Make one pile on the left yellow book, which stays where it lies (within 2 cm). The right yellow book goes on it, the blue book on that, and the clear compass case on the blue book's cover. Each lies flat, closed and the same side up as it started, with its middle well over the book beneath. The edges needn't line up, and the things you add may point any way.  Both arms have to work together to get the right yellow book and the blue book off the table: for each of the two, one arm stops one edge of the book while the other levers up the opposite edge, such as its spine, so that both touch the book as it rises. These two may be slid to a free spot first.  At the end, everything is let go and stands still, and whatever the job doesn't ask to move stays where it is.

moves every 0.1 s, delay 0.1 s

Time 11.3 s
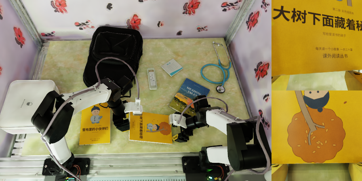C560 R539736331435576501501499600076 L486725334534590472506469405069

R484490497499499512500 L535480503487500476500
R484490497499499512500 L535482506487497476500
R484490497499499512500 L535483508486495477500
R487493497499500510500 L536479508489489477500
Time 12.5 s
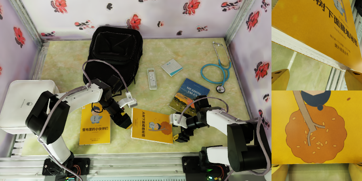C560 R540736330437577502503500600076 L487720331560572464536436432069

R494503496498500504500 L546471522499477475500
R494504496499500503500 L544475526501476477500
R494504495499499503500 L540480530504475480500
R500500500500500500500 L500500500500500500500
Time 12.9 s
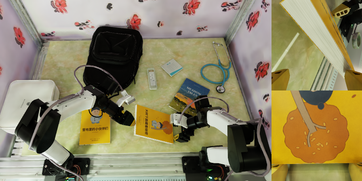C560 R541737331438578503504500600076 L491715331573561470541425447068

L500500500500500500500
L498503501502503503500
L498503500
L498503500
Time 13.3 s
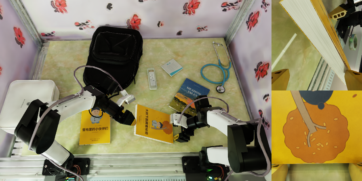C560 R541737331438578503504500600076 L491714331574560470540424449068

L498503500
L499503500
L499503500
L499502500
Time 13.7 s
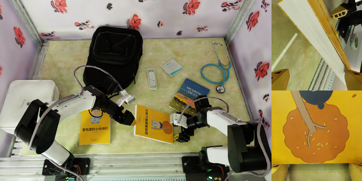C560 R541737331438578503504500600076 L491714331574560470541425448068

hold
hold
hold
hold
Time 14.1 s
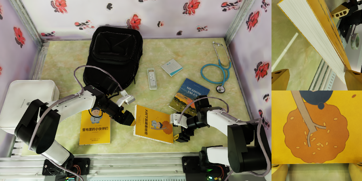C560 R541737331438578503504500600076 L491714331573561470541425448068

hold
R496498500500499502500 L503498501502501498500
R492496499500498505500 L507496502504503496500
R492495499500498505500 L508496502507507494500
R490494499500498506500 L508496503510512491500
R490494499500498507500 L509497504514516489500
R490493499500498507500 L509498504516519487500
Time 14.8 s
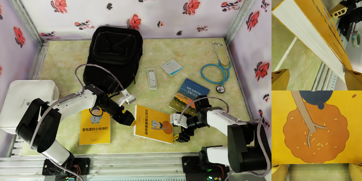C560 R541737331438578503504500600076 L491714331573561469537427443068

R490493499500498507500 L509499505518519486500
R490493499500498507500 L509499505518520485500
R490493499500498507500 L510499506519519486500
R490493499500498507500 L510499506519518486500
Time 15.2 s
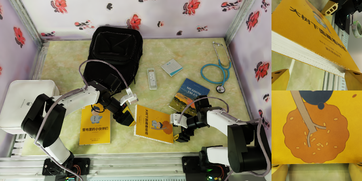C560 R541736331438578503504500600076 L493713333574558464516434426068

R490493499500498507500 L510500507519515488500
R490494499500498507500 L509500508519513490500
R490494500500498507500 L508500507515509492500
R491494499500498506500 L507499506511505494500
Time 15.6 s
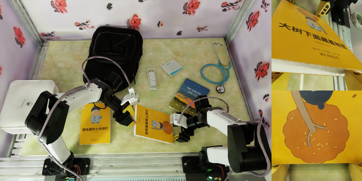C560 R541736331438578503504500600076 L495713334574556462500444417068

R491494499500499506500 L506500505507503496500
R491494499500499506500 L506500505506502497500
R491494499500499506500 L506500505505501497500
R491495499500499506500 L506500505504501497500
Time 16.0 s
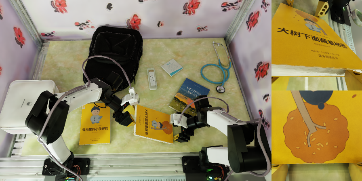C560 R541736331438578503504500600076 L495713334574556462495449414068

R491495499500499506500 L506500505504500497500
R491495498500499506500 L506500505504500497500
R491495498500499506500 L506500505504500497500
R491495498500498506500 L506500505504500498500
R495497498499499504500 L502497499501505496500
R498500498499500501500 L499493494498509495500
R499501498 L498491496495509496500
